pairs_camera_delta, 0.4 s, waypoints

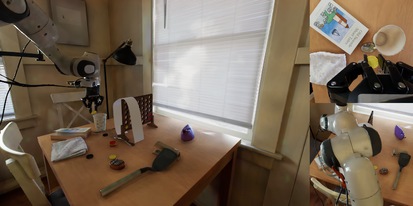R -386 48 956, -11 94 32, 72 -15 68, 31. Camera 429, 0 -97 -23

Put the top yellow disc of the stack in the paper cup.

position x=+9 y=-3 z=+45 rotation rx=-3.8 ry=+0.6 rz=-4.3 grip=-31
